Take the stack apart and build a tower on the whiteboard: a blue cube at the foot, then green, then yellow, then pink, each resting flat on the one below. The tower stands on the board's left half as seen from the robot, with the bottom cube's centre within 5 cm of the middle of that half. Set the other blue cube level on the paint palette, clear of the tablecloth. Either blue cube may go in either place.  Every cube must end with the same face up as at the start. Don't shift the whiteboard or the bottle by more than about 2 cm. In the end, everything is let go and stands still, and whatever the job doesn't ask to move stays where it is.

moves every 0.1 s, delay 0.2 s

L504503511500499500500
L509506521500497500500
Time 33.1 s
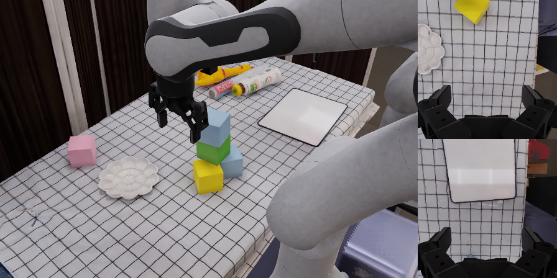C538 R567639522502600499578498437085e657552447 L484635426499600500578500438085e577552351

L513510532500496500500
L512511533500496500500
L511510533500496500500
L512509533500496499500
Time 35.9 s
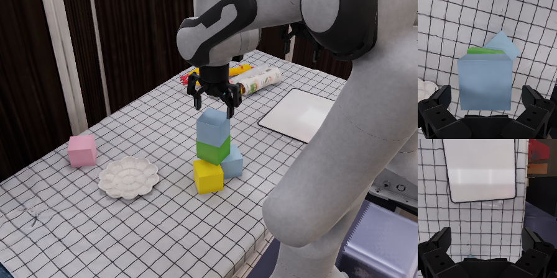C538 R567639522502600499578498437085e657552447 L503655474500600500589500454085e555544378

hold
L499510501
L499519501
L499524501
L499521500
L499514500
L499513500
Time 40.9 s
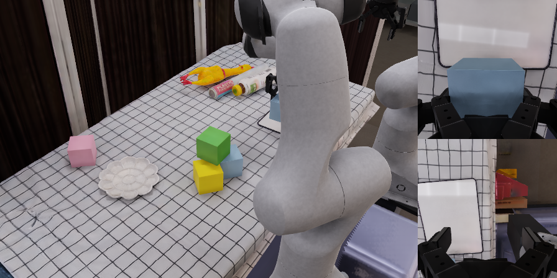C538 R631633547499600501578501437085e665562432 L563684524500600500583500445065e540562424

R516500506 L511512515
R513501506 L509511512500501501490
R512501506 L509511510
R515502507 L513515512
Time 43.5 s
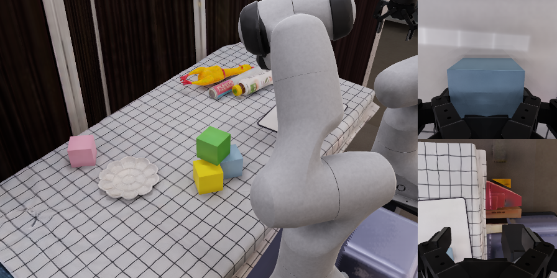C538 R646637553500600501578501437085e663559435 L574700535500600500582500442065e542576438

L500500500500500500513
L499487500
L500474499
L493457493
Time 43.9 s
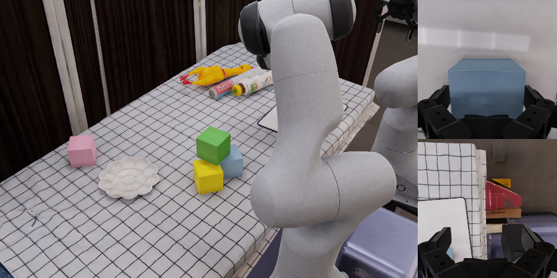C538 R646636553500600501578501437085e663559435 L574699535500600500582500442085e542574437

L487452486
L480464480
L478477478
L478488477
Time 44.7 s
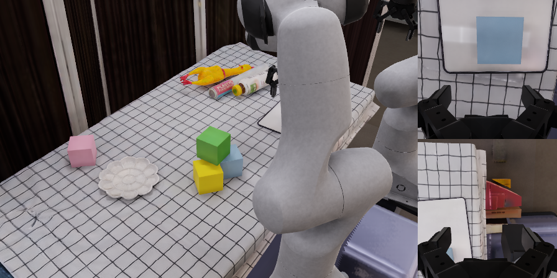C538 R646636553500600501578501437085e663559435 L559677523499600500582500442085e541559420

L476492476
L475493476
L475492476
L475493476
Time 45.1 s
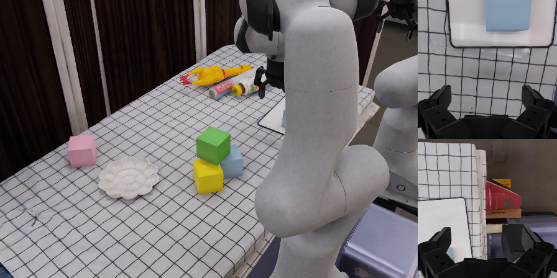C538 R646636553500600501578501437085e663559435 L549673514500600500582500442085e541553410

L474495475
L474496476500499500500
L474496476
L475495477
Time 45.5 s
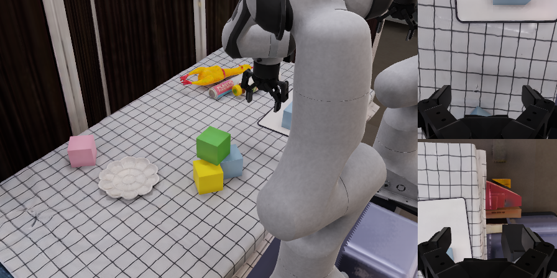C538 R646636553500600501578501437085e663559435 L538671505500600500582500443085e543549402

L475496476
L474496476
L474496476
L474496476
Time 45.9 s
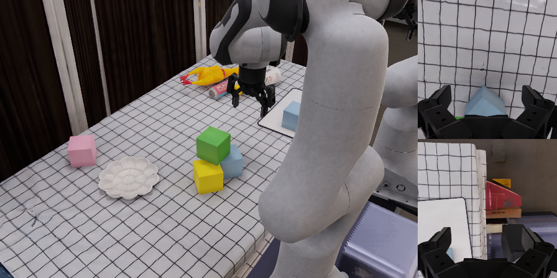C538 R646636553500600501578501437085e663559435 L527669496499600500582500443085e546547395

L475496476
L475496476
L475496477
L485498485
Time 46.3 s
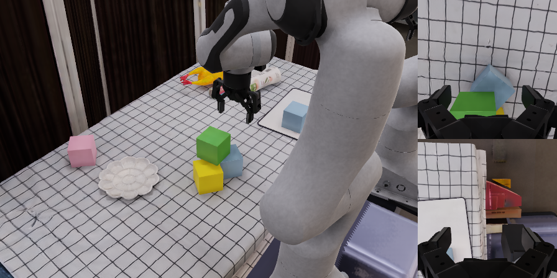C538 R646636553500600501578501437085e663559435 L516668487499600500582500443085e548546390

L488500488
L489500488
L484500485
L487501487
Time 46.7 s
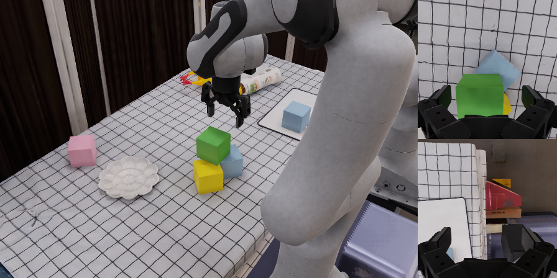C538 R646636553500600501578501437085e663559435 L509668481499600499582500443085e549545387

L493502492
L495503493
L494502493
L496501495
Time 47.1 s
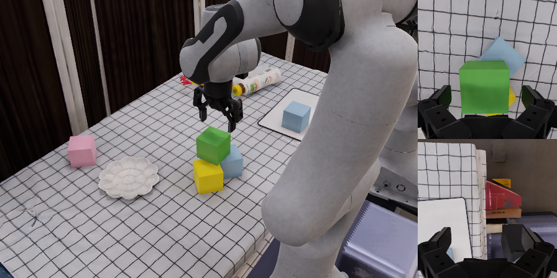C538 R646636553500600501578501437085e663559435 L505668477499600500582500443085e549545385

L498502497
L498504497
L497507496
L497506497
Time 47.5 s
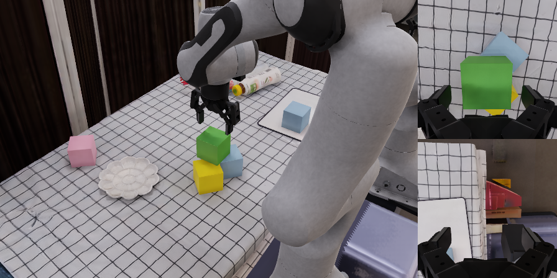C538 R646636553500600501578501437085e663559435 L504669476499600500582500443085e548545385

L499503498
hold
hold
hold
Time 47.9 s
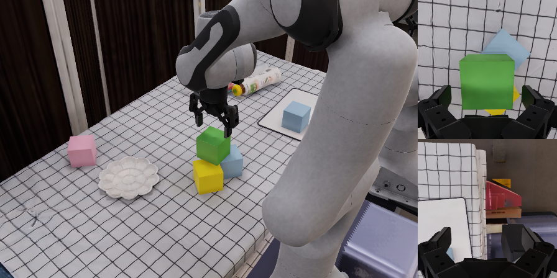C538 R646636553500600501578501437085e663559435 L503671476500600500582500443085e547545387

L500511499500499500500
L501522500
L500528501
L500523502
L499514501
L500512500
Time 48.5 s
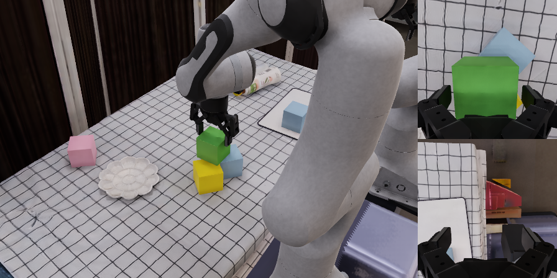C538 R646636553500600501578501437085e663559435 L503680476500600500582500443085e543546391

L500509500500499500460
L499506500500499500460
L499501500500500500460
L499501500500500500460
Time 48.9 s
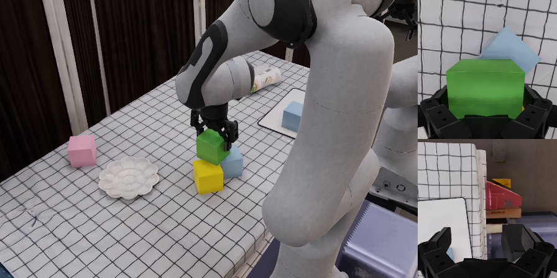C538 R646636553500600501578501437085e663559435 L503683475500600500583500444072e541547393

L500489500500500500460
L500477500500500500460
L500479499500500500460
L502491499
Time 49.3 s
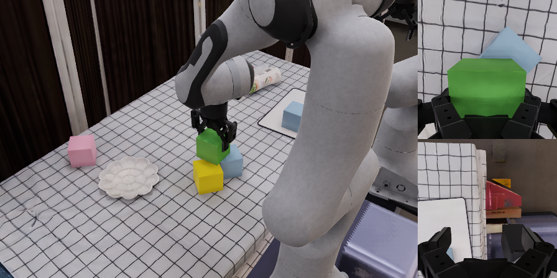C538 R646636553500600501578501437085e663559435 L503679476499600500583501444065e542546392

L502504500
L501503501
hold
hold
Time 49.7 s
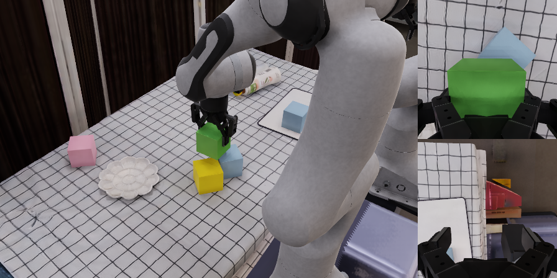C538 R646636553500600501578501437085e663559435 L503677475499600500583501444065e545546389

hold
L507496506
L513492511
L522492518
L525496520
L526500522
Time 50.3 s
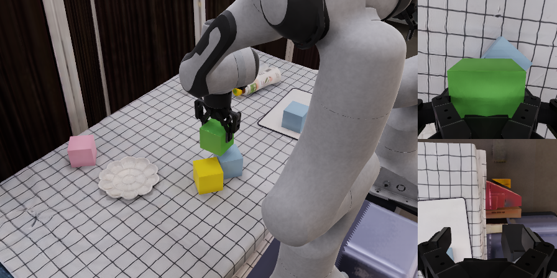C538 R646636553500600501578501437085e663559435 L508675480499600500583501444065e545546390

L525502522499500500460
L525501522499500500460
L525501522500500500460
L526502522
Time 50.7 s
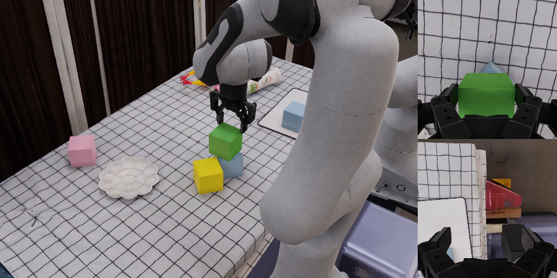C538 R646636553500600501578501437085e663559435 L519675489500600500583500444066e545547394

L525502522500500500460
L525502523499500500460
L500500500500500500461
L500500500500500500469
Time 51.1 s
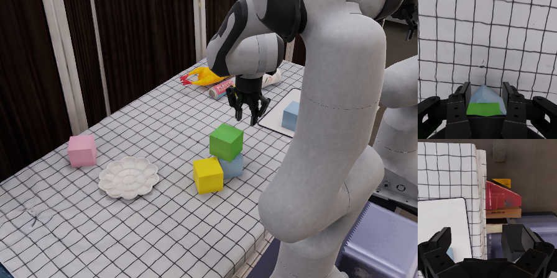C538 R646636553500600501578501437085e663559435 L530675498500600500582500443031e544548398

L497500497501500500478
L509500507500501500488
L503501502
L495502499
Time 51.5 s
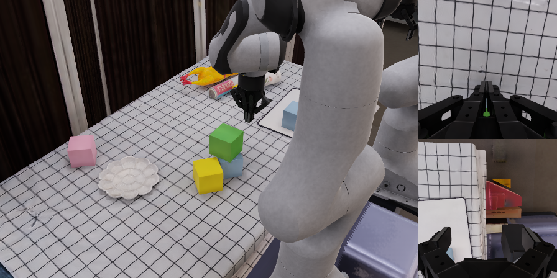C538 R646636553500600501578501437085e663559435 L531674498500600501582500443001e544548398

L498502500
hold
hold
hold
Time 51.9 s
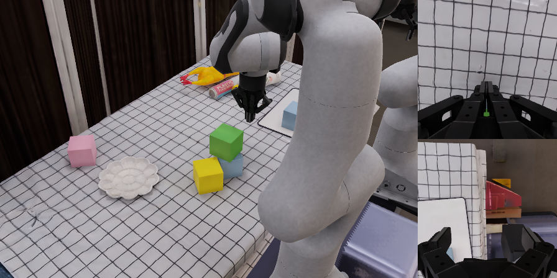C538 R646636553500600501578501437085e663559435 L530675498500600500582500443001e543548399

hold
L493496493500499500540
L487492486500499500540
L481488478500499500540
L482488476500500500540
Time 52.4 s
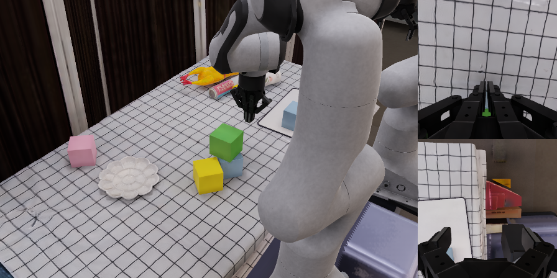C538 R646636553500600501578501437085e663559435 L528674496500600500583500444013e544548397

L482489476500500499540
L482490477500500499540
L489493485500500500540
L492495488500500500535
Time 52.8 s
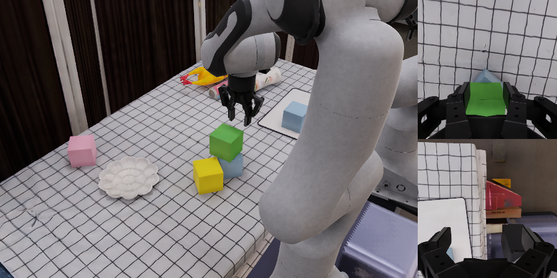C538 R646636553500600501578501437085e663559435 L519669487500600500583500444050e548546390

L493496488500500500525
L489495486500499500516
L491497487500500500507
L495500491
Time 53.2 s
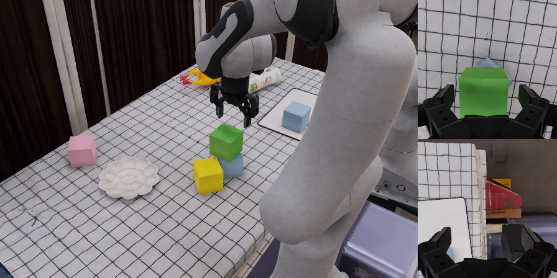C538 R646636553500600501578501437085e663559435 L515667482499600500583501445085e550545386

L495501492
L495499493
L497502494
L498504495
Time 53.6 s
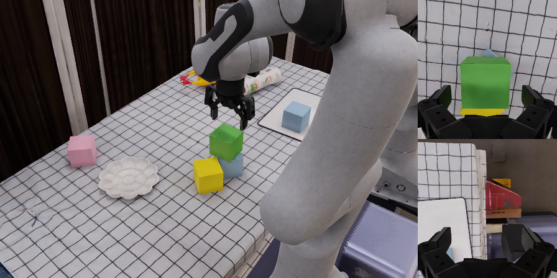C538 R646636553500600501578501437085e663559435 L513668480500600500583500444085e551545385

L497506496
L498504498
L499502499
hold
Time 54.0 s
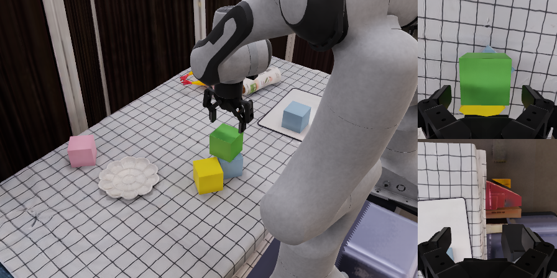C538 R646636553500600501578501437085e663559435 L512669478500600500583500444085e551545384

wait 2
L500512501
L501523503
L500528503
L500523503
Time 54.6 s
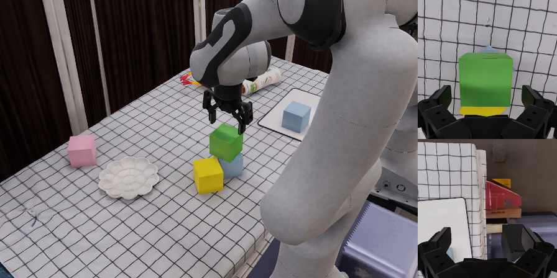C538 R646636553500600501578501437085e663559435 L512673478500600500583500444085e549545386

L499514501
L500513500
L500509500500500500460
L499505500500500500460
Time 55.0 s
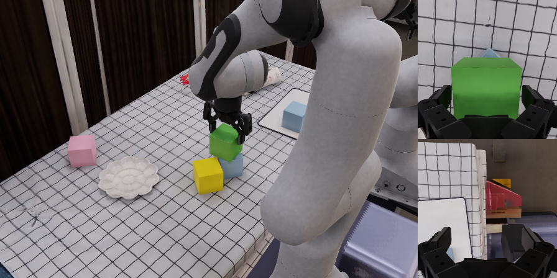C538 R646636553500600501578501437085e663559435 L513681479500600500583500444085e545546392

L500501500500500500460
L500500500500500500460
L500488500500500500460
L500476500500500500460
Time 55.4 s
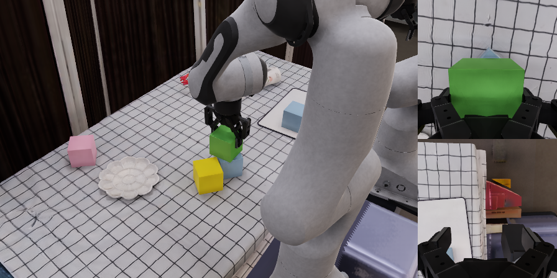C538 R646636553500600501578501437085e663559435 L512682479500600500583500444066e545546392

L500479500499500500460
L502492499499500500460
L502504500
L500502501
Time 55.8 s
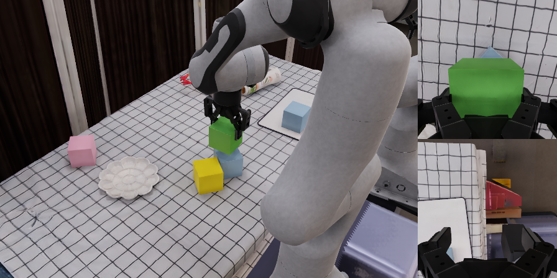C538 R646636553500600501578501437085e663559435 L512676479500600500583500444065e547545389

hold
hold
hold
hold
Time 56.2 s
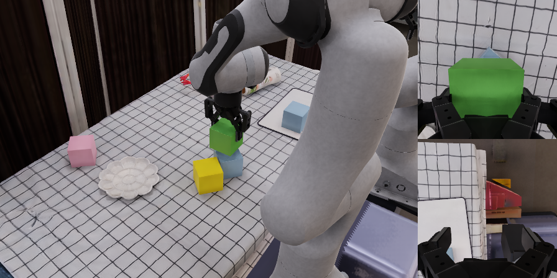C538 R646636553500600501578501437085e663559435 L512676479500600500583500444065e547546389

L506496505
L512492511
L521493519
L524497521
L525502523
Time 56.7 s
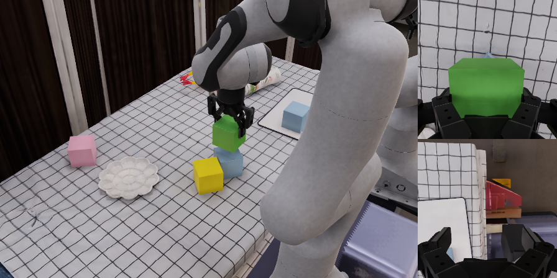C538 R646636553500600501578501437085e663559435 L517673483500600500583500444065e547546390

L525502524
L524501524
L525501524
L525502523
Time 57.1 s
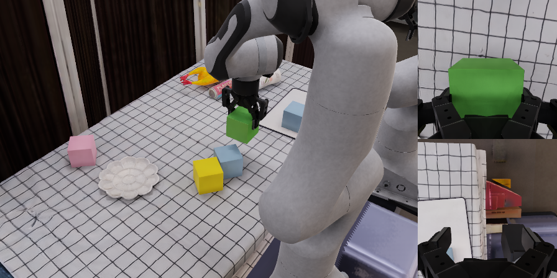C538 R646636553500600501578501437085e663559435 L527674492500600500583500444065e546547395

L524502524
L524502523
L524502524500501500490
L525502524
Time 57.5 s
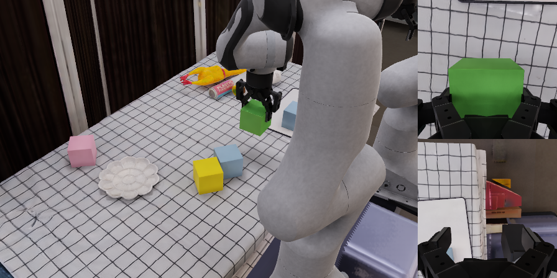C538 R646636553500600501578501437085e663559435 L537674502500600500583500444065e544549401

L525502524
L525502524
L524502524
L525502524
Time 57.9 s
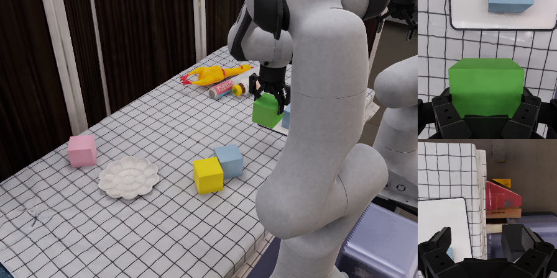C538 R646636553500600501578501437085e663559435 L548674511500600501582501443065e542552408

L525502523
L525502524
L524502524
L524502524
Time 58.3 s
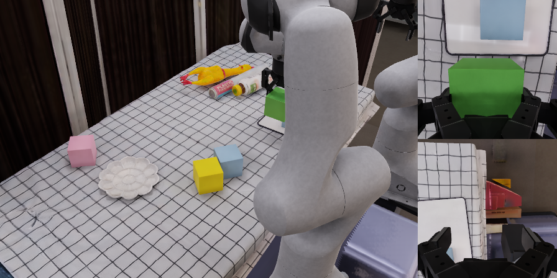C538 R646636553500600501578501437085e663559435 L558675520500600501582500443065e542557416

L524503523
L514503515
L511504513
L510505512
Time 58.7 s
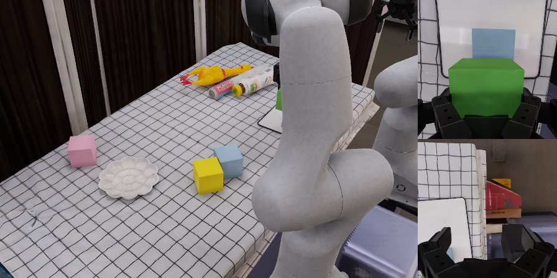C538 R646636553500600501578501437085e663559435 L568675529500600500582500443065e543561423

L515506514500501500490
L512508511
L506508508
L504507506
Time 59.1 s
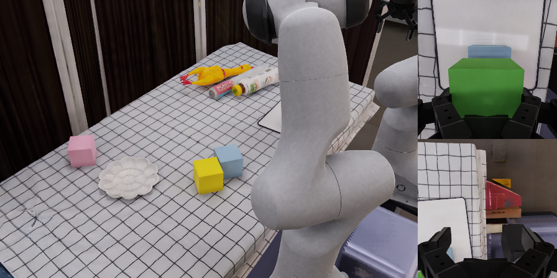C538 R646636553500600501578501437085e663559435 L572677533500600500582501443065e544565428

L505506505
L503507503
L501509502
L501510501
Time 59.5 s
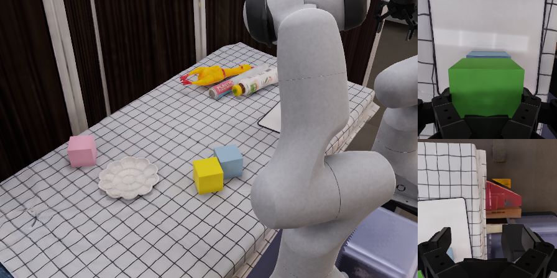C538 R646636553500600501578501437085e663559435 L574679535500600500582501443065e544567430

L501508502
L501504501
L501503501
L501503501
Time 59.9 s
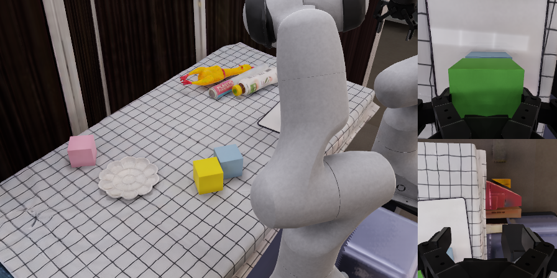C538 R646636553500600501578501437085e663559435 L574681535500600500582500443065e544568431

L501502501
L501502501
L500502501
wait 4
L500500500500500500520
L500500500500500500520
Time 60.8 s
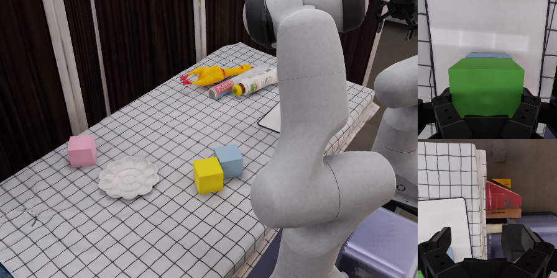C538 R646636553500600501578501437085e663559435 L574682535500600500582500443065e544568431

L500500500500500500520
L500499500500500500513
L500485500
L500473499
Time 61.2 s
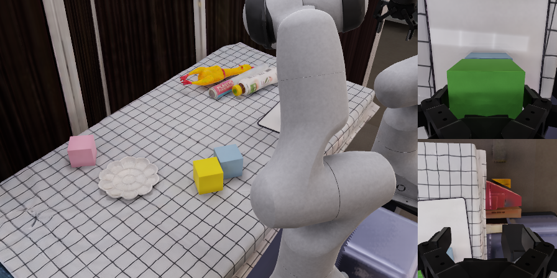C538 R646636553500600501578501437085e663559435 L574682535500600500582500443085e544567431

L498459495
L495455492499501499500
L486470484499504499500
L479485477499505499500
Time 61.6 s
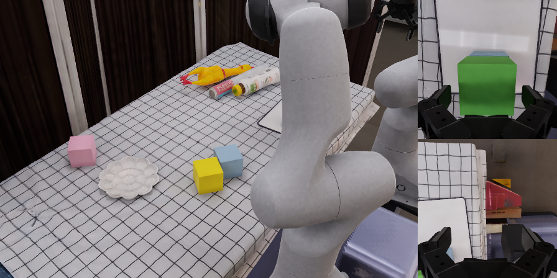C538 R646636553500600501578501437085e663559435 L573668535500600501582501442085e545563426

L475501472499506500500
L476503474500506499500
L477503474500506500500
L477505474501506499500
